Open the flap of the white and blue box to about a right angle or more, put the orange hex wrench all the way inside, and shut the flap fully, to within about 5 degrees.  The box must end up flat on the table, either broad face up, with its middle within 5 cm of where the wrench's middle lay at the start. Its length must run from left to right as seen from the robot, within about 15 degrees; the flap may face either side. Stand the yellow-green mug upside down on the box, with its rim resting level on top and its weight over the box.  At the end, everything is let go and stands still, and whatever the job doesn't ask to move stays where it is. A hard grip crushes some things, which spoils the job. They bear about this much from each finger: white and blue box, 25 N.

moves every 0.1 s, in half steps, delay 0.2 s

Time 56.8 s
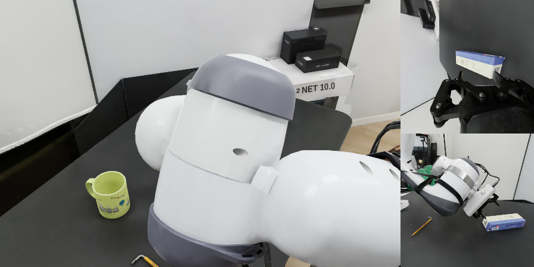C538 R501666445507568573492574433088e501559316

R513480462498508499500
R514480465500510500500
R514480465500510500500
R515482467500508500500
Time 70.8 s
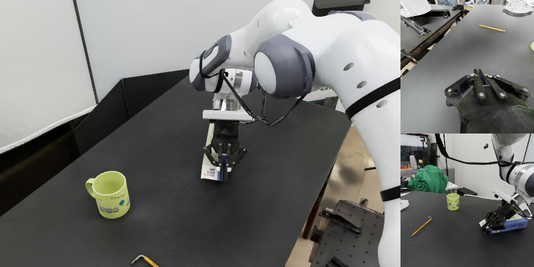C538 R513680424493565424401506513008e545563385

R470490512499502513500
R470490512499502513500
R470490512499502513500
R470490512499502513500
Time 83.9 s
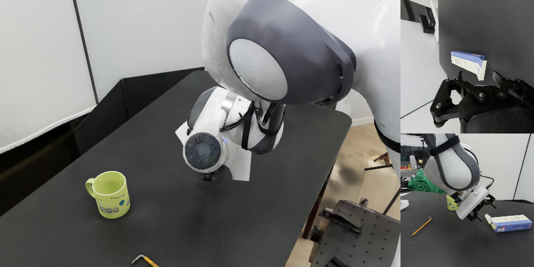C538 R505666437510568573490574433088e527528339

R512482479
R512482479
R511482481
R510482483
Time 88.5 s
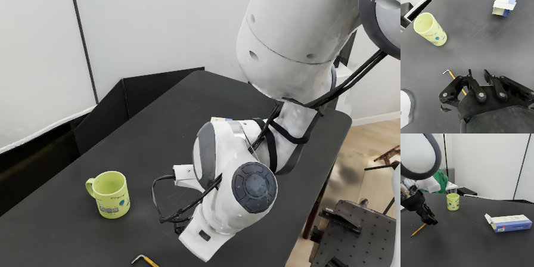C538 R493667371475587541596516525040e545513325

R494492422504442491500
R495492425504444491500
R495494427506444492500
R496494432508446493500
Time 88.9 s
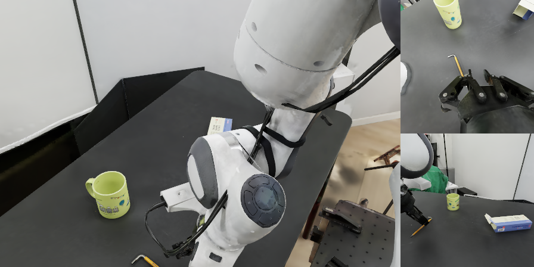C538 R491668361470588536586508551040e546512323

R500494449506458496500
R501502461504470497500
R503508470503480499500
R505512476502486501500
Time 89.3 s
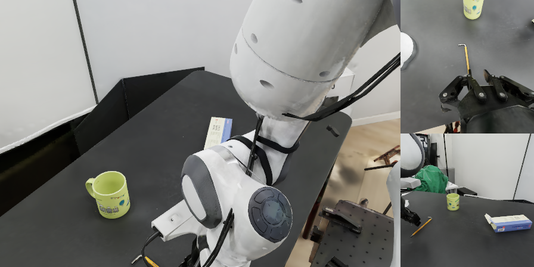C538 R490669351466589531570502571040e545512320

R508516479500490500500
R508518482500492500500
R509520486
R508520488498496499500
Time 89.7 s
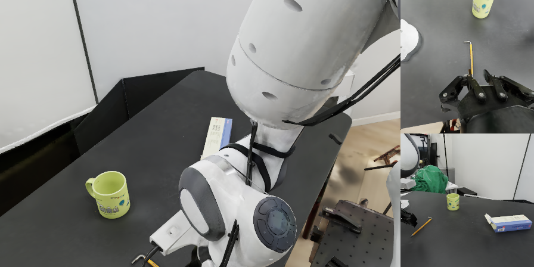C538 R489670348464588531565501576040e545512319

R510520489498496499500e486508511
R509518491e490506513
R510512498
R512506503
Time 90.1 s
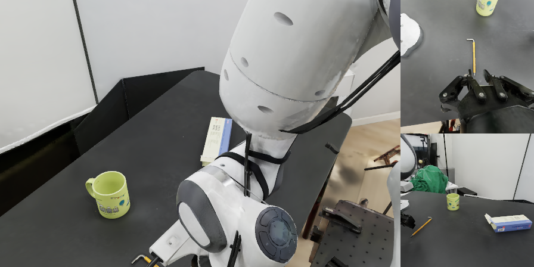C538 R489672346463588530563500578040e542513319

R511502505
R509502504
R510502502
R508502502
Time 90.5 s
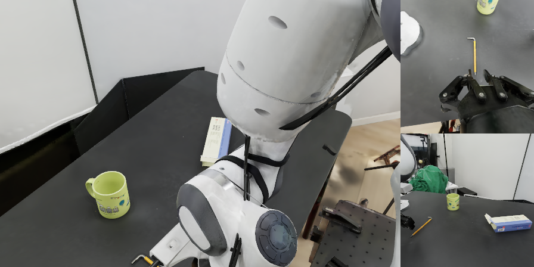C538 R489673346463588530563500578040e542514319

R508500502
R505500498
R502498496
R500498496
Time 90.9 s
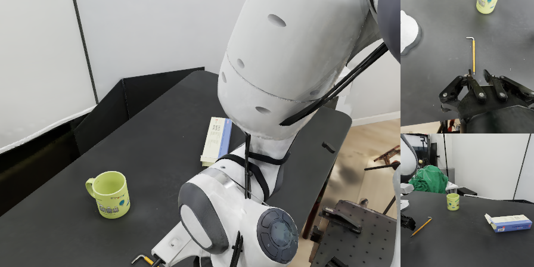C538 R490674346463588530563500578040e542514320

hold
hold
hold
R491516505
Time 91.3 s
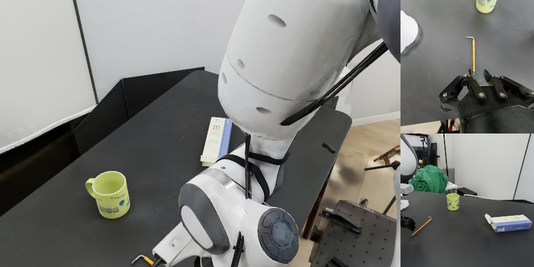C538 R490674346463588530563500578040e542514320

R482530509
R478540514
R477538516
R480542515e450530521
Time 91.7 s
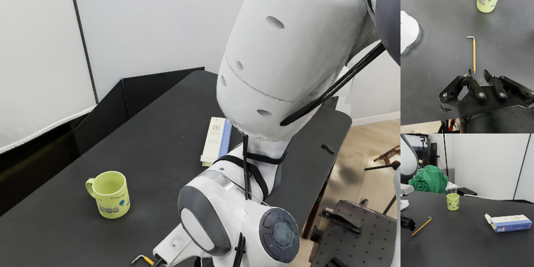C538 R489674346462588529563501578040e541514320

R482542514e455530525
R484540515
R488536516
R488534512
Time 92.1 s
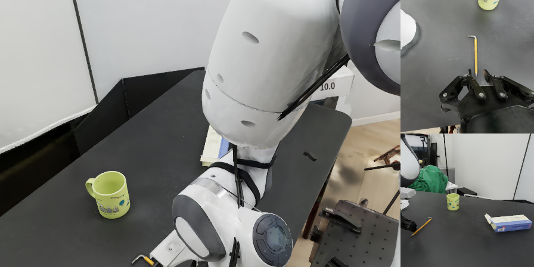C538 R488679347462588529563502578040e536517322

R488532507
R489528506e476520524
R490528507e478520527
R492528507
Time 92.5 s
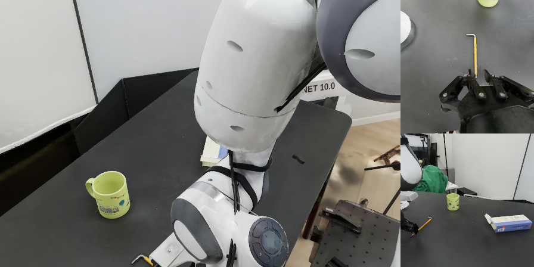C538 R487682347463588529563501578040e533519324

R494522513
R493518510
R492514507504496497500
R492514507504496497500
